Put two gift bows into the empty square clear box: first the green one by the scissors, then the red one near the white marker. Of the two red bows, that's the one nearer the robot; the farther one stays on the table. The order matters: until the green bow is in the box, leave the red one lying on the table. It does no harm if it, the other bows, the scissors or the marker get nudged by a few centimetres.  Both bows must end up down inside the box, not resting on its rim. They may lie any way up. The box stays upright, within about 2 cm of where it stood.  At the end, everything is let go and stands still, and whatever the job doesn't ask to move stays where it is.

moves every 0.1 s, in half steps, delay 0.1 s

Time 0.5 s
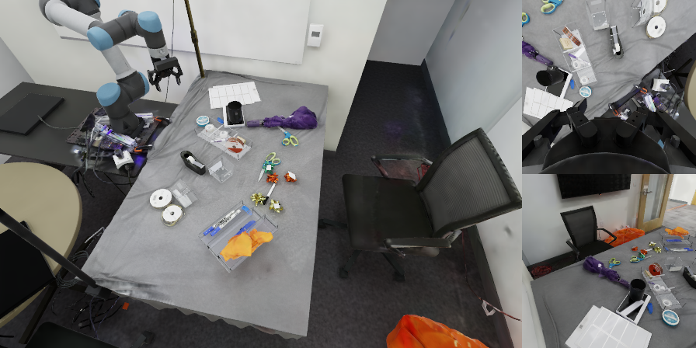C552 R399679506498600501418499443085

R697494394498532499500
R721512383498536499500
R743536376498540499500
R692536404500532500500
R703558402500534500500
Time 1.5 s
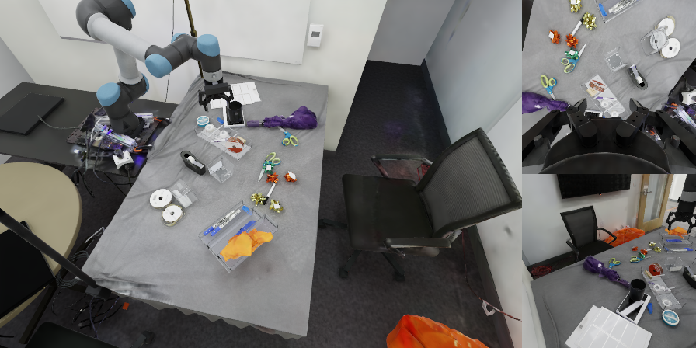C552 R457688476499600500403499474085

R677634435500530500500
R681660436500532500500
R643634451500526500500
R649658453500528500500
R648674458500530500500
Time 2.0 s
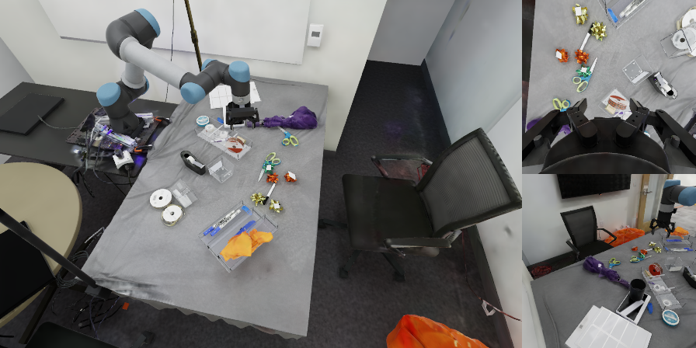C552 R483707466499600500401499490085

R650694462500532500500
R642704468500532500500
R625700476500530500500
R604682484500526500500
R580654490500522500500
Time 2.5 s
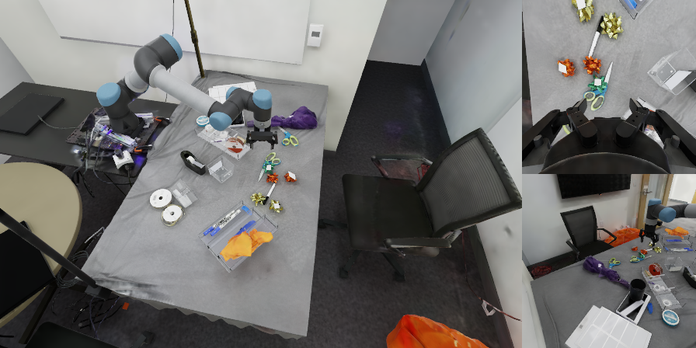C552 R505734460500600500400500505085

R555616496500516500500
R534578499500510500500
R517548501
R509528502
R503516503
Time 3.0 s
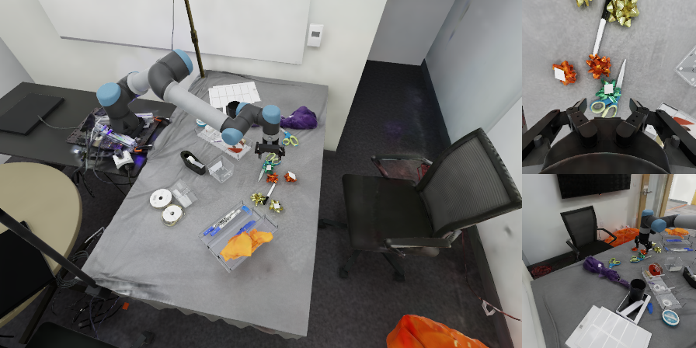C552 R513750458500600499401500513085

R502512501
R500508503
R500508503
R500504503
hold
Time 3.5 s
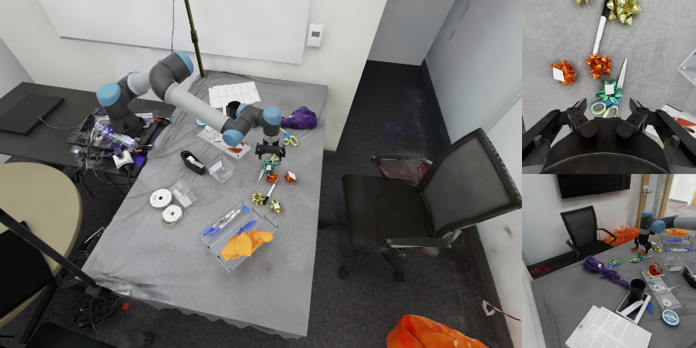C552 R513751459500600500401500514085

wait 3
R496508492
R494516488
R493526484
R493534484
R493542487
R493546489
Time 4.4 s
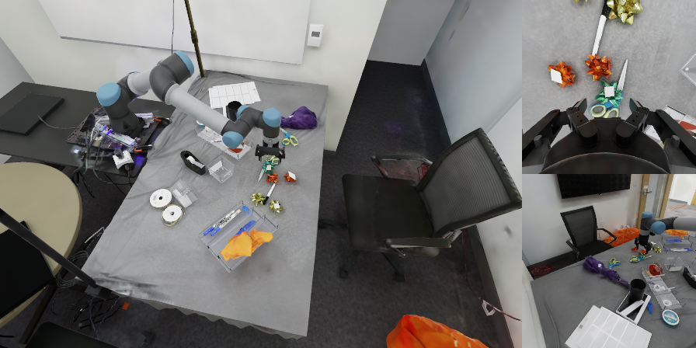C552 R513754458500600500401500514085

R494550492
R495552493
R495546493
R495538496
R495530496
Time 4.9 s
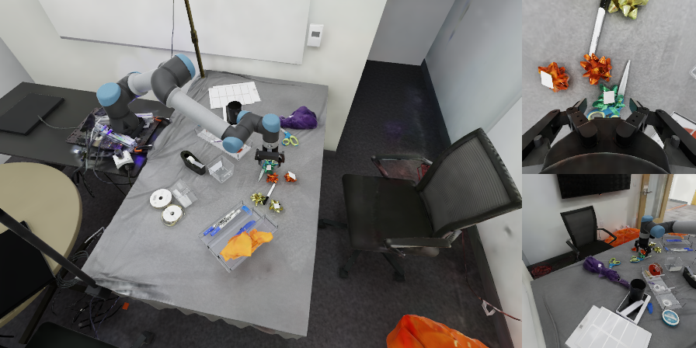C552 R513760457500600500401500514085

R495518496502500501478
R495510496502500501478
R495502496502500501460
R497498497500500500460
R497496497500500500460
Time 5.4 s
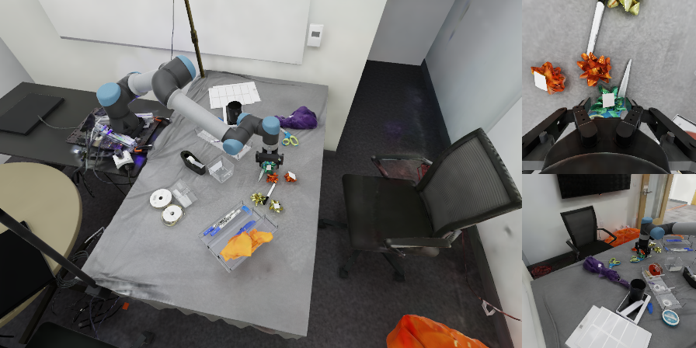C552 R513763457500600500401500514066

R497494497500500500465
R497494497500500500460
R500494497500500500460
R500494497500500500469
R500494497500500500472
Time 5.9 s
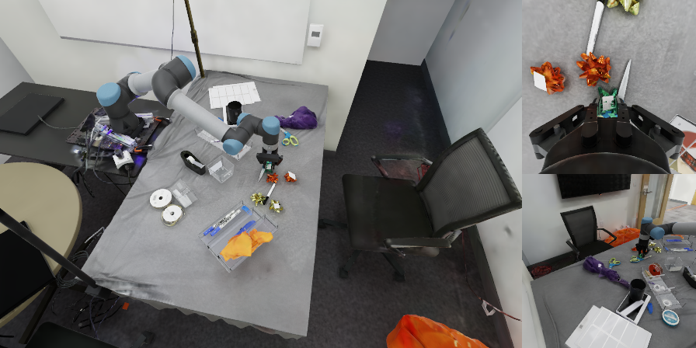C552 R512763457499600500401499514025

R500494497500500500478
R500496497500500500478
R500496497500500500478
R500496497
R501496498
R501496498
hold
R500486500
R500474500
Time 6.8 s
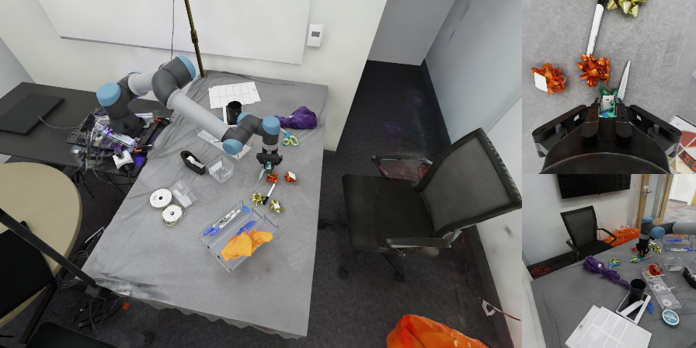C552 R512762456499600500401499514022

R500464500
R500458500
R500454500
R499452502
R500452503
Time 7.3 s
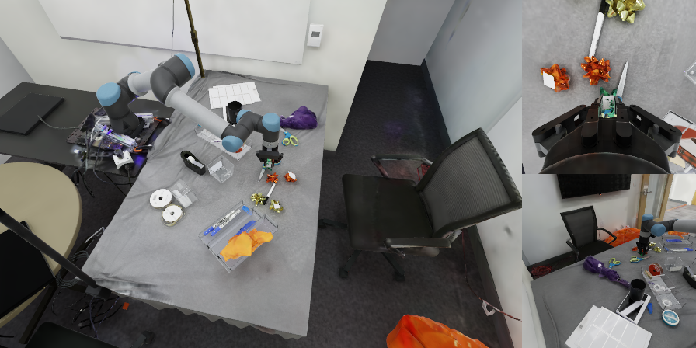C552 R512757456499600500401499514022

R500462503
R502468501
R502474501
R502480501
R500484503
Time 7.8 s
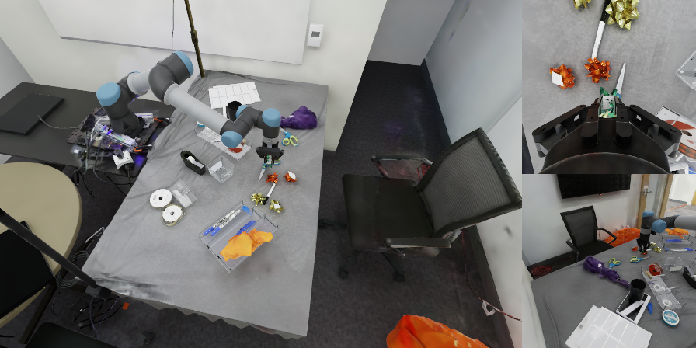C552 R512751456499600500401499514022

R499488502
R499494502
R499496502
hold
hold
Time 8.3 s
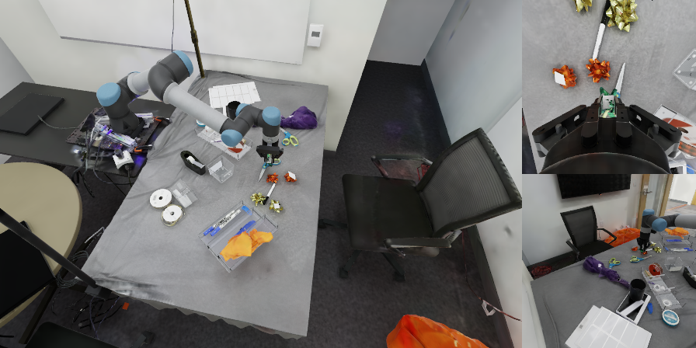C552 R512749456499600500401499514022

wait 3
R494500498
R474494487500498500490
R446482474500494500490
R409470460500492500490
R371460449498488499490
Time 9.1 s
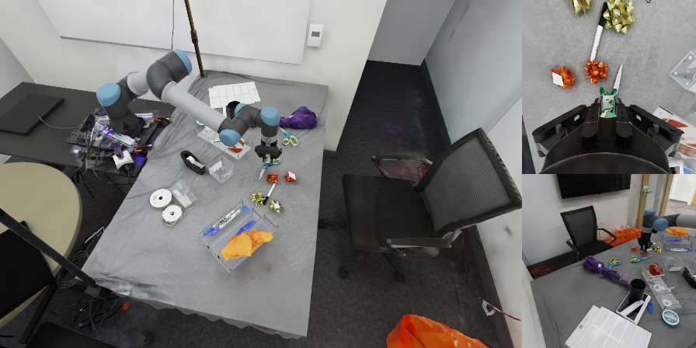C552 R509748455499600500401499513022

R337454447500486497490
R306454450500484497490
R284456461500484500490
R274462476500484500490
R277470492500484500490
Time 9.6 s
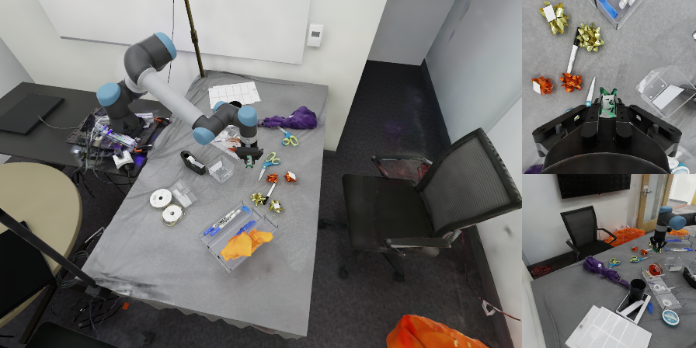C552 R488743448500600500400500506022

R293478504500486500490
R322486510500488500490
R366492512500492500490
R412496511500494500479
R449498505498496499479
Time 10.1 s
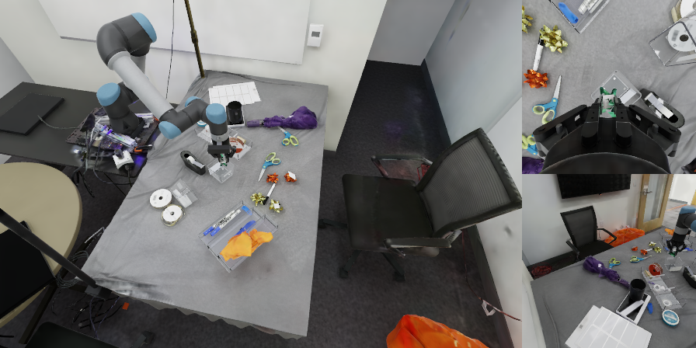C552 R456738448499600500400499499020

R475500503498498499479
R487500500
R494500498
hold
hold
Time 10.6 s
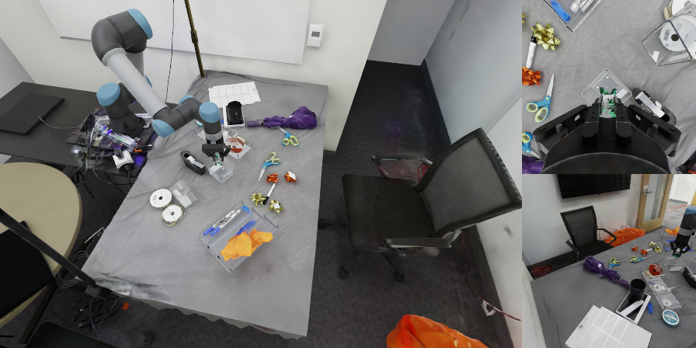C552 R451738449500600500400500497020

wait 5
R503512503
R505524504
R506536505502502501490
R506536505
R503542505
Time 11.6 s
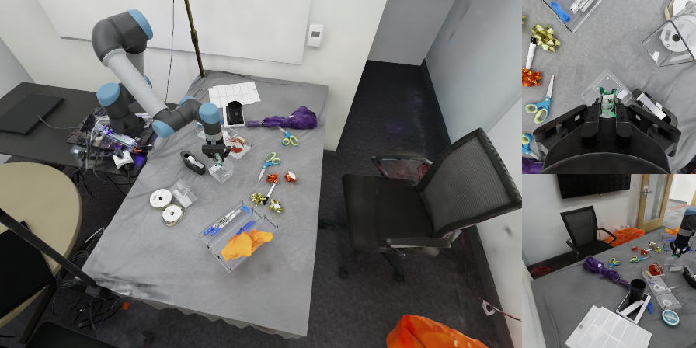C552 R452740448500600499400500498020

R503546505
R502550504
R501554506
R501546506
R501548506
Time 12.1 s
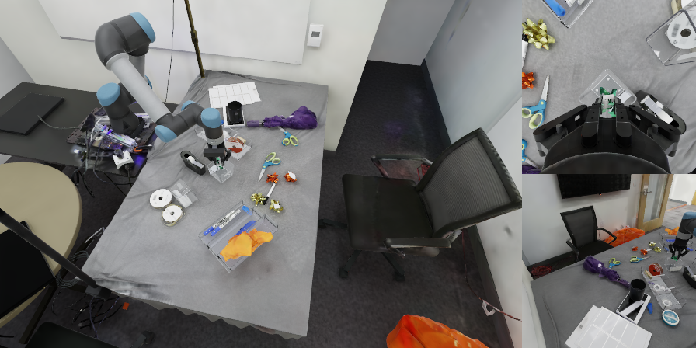C552 R452745448500600500400500498020

R501548506
R501552506
R501554506
R501546506
R501538506
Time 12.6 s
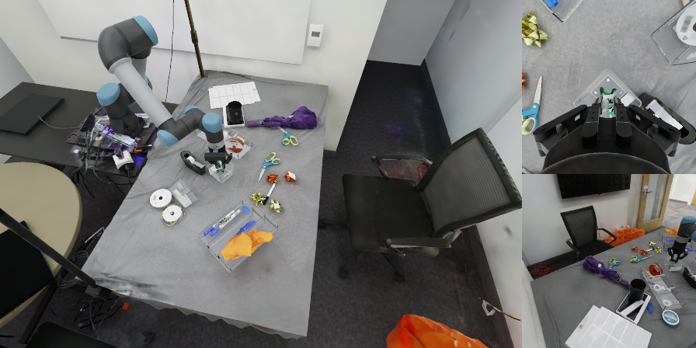C552 R452752448500600500400500498020

R499530507
R499522507500500500540
R499516507500500500540
R501512506500500500540
R499510504502500501540
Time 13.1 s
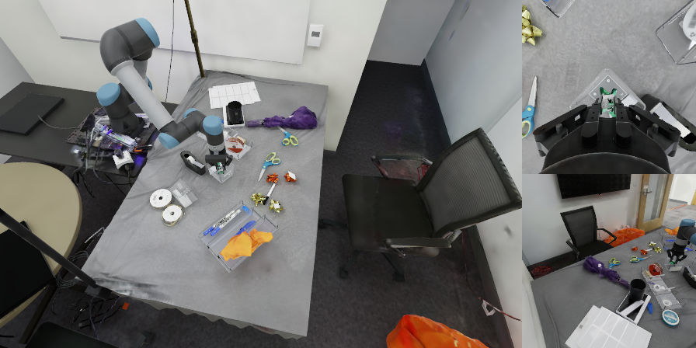C552 R452755448500600499400500498025

R499510504502500501531
R499508504502500501516
R499506504
R500504503
hold
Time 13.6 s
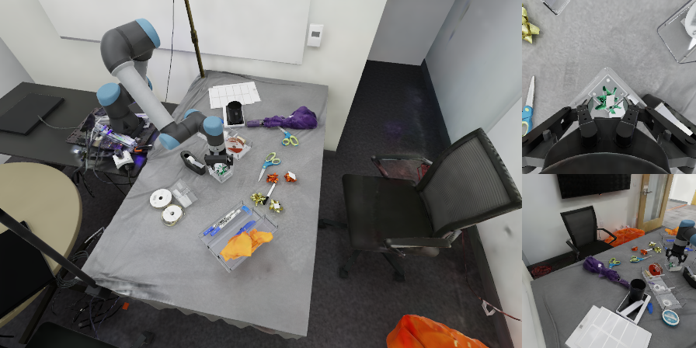C552 R452756449500600500400500498060

hold
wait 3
R500486500
R500474500
R501462498
R501458498
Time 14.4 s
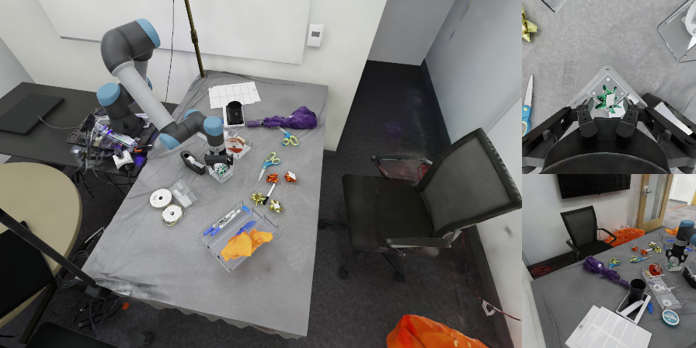C552 R452756449499600500400499498061

R503452497498500499506
R503450497498500499506
R504458495498500499506
R504456495498500499517
R504454495498500499512
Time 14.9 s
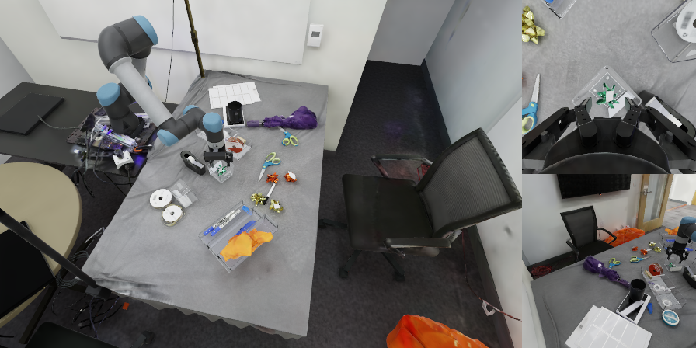C552 R452751450499600501400499498066

R504456495498500499518
R504458495498500499518
R504464495498500499508
R504470495498500499507
R503476497
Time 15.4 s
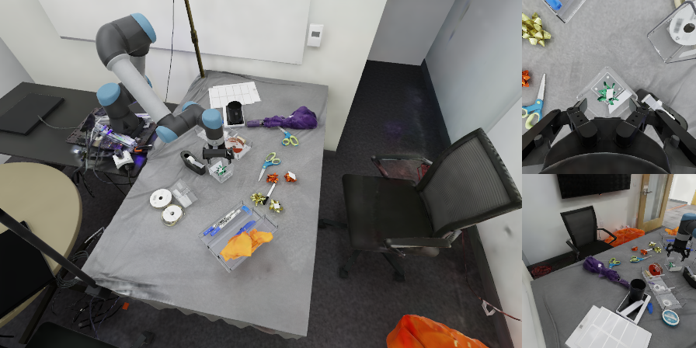C552 R452746449499600501400499498084

R503480497
R503484497
R504486495
R504488495
R504488495
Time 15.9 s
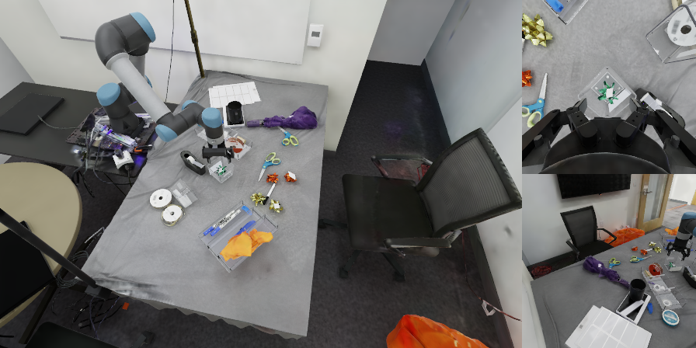C552 R452745450499600501400499498085

R503490497
R503492497
R501496498
hold
hold
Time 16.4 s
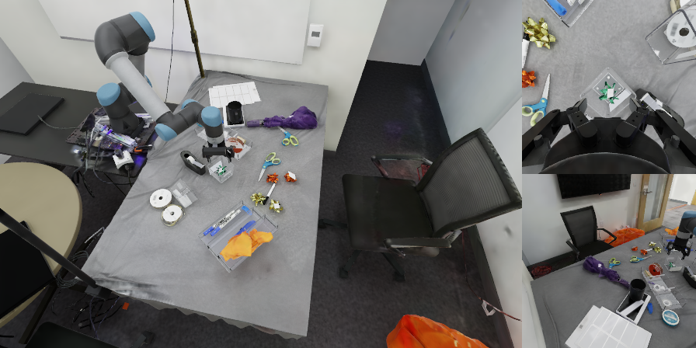C552 R452743449499600500400499498085

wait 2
R505502497
R520502491500496500500
R546502481500492500500
R576504469500486500500
R607508461500478500500
R633510454502474501500
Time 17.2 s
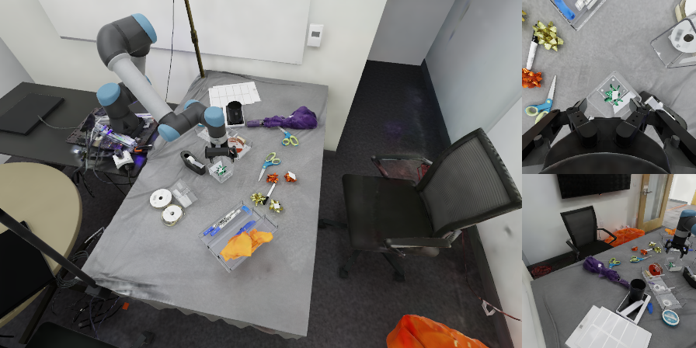C552 R457742447500600500400500496085

R653514452502468501500
R667520453502464501500
R676526461502462501500
R679532467502460501500
R674538479502460501500
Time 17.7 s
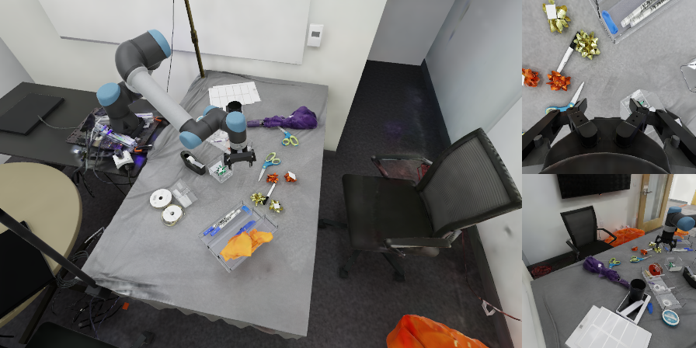C552 R480743439500600499402500479085

R665542490502460501500
R652546500502462501500
R636548510502464501500
R617548518502466501500
R596544521502470501500
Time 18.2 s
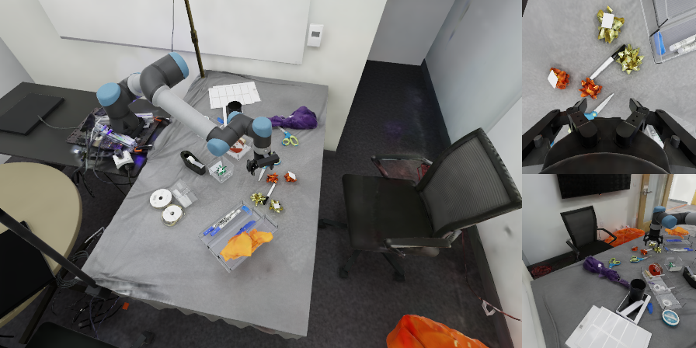C552 R505748437500600499408500460085

R573540521502476501500
R550534518502482501500
R530526514502488501500
R515522510502492501500
R508518506
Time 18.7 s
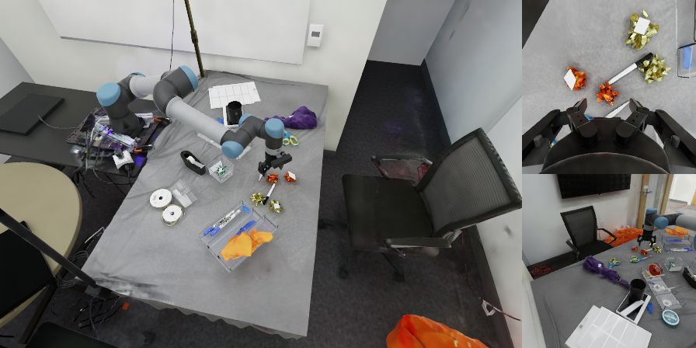C552 R516751439501600499413500450085

R503516505
R500514503
R499514504
R497512503
R497510503
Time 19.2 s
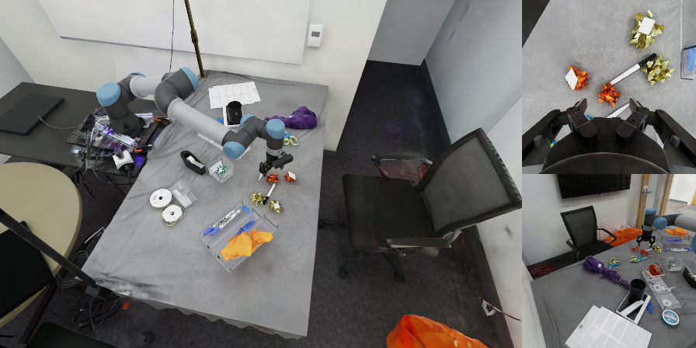C552 R517752440500600499414500448085

R499506502
hold
hold
hold
hold
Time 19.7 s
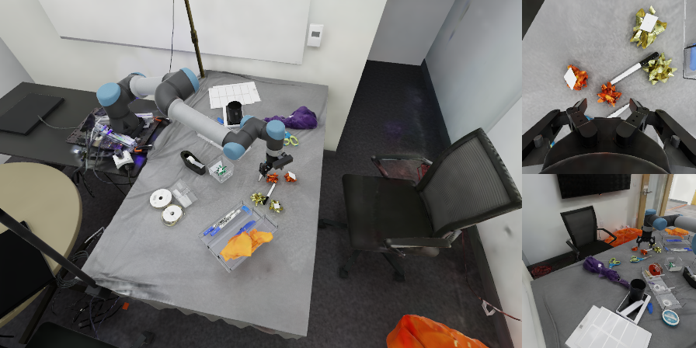C552 R517754440500600500414500448085

R500510500
R500522500
R500534500
R500542500
R498548499
R498550499
R498550499
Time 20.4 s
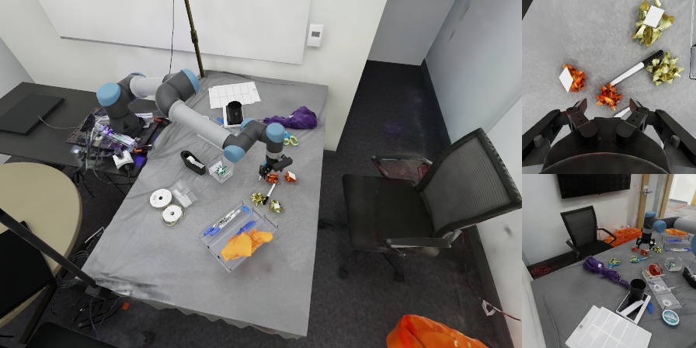C552 R517758440500600500414500448085

R500548500
R500538500
R500530500
R500518500500502500478
R500506500500502500478
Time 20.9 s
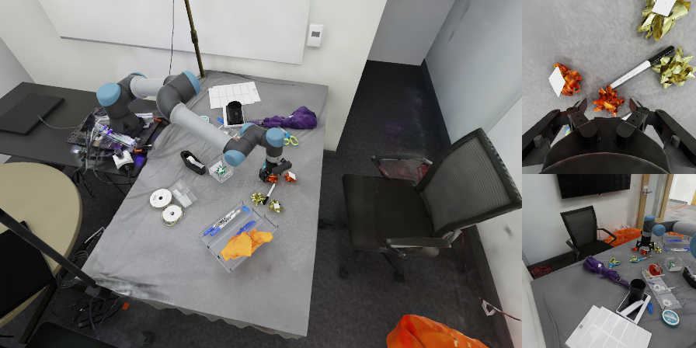C552 R517764440500600500414500448085

R501500498500502500460
R501496498500500500460
R501494498500500500460
R501492498500500500465
R501494498500500500460
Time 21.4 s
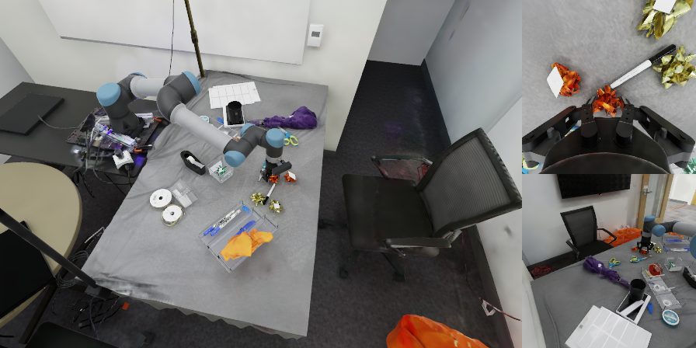C552 R516765440500600500414500449046

R501494498500500500460
R501496498498500499468
R500498500500500500472
R500498500500500500473
R500498500500500500473
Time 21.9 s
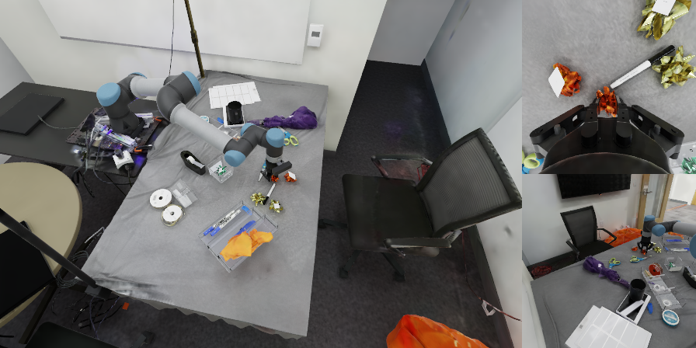C552 R517764440500600500414500449027

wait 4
R498486499
R498474499
R498464499
R501452498
R503450497
R504444495
R504442495
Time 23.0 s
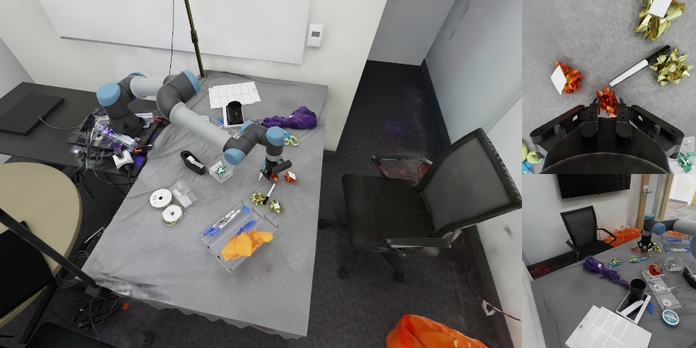C552 R516762441499600501414499449027

R504438495
R504434495
R504440495
R504446495
R504452495
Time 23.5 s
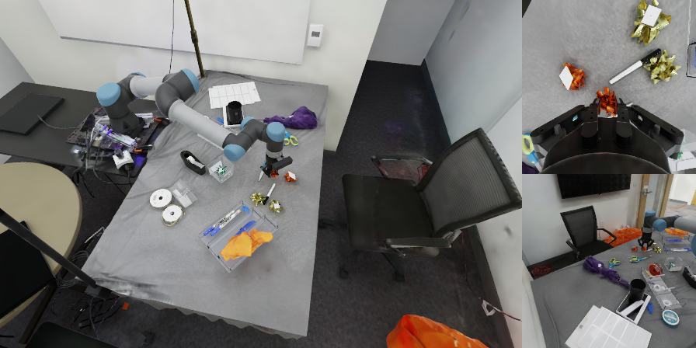C552 R516756441499600501414499449026

R504458495
R504462495
R504468495
R504472495
R504476495
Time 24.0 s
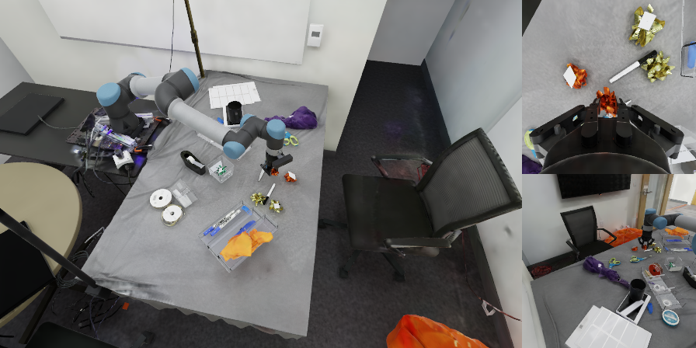C552 R516752441499600501414499449026

R504478495
R504480495
R503484497
R501490498
hold
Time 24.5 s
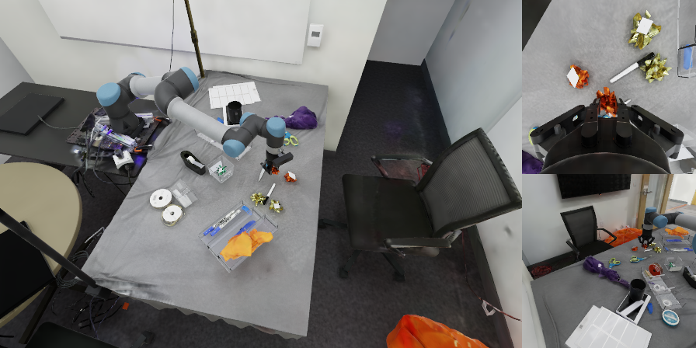C552 R517749440500600500414500449026

hold
R500504500
R500506500
R500506500
R500508500
R499508502
R497510500
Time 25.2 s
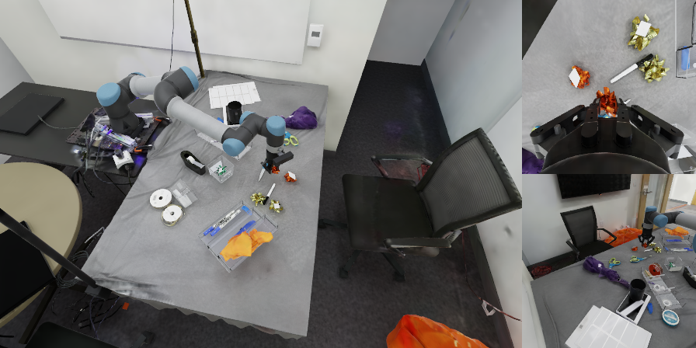C552 R517748440500600500414500449026

R497510500
R496506499
R487502497500504500490
R474492491500508500490
R455482486500514500490
R435468481500520500490
R414458479498526499490
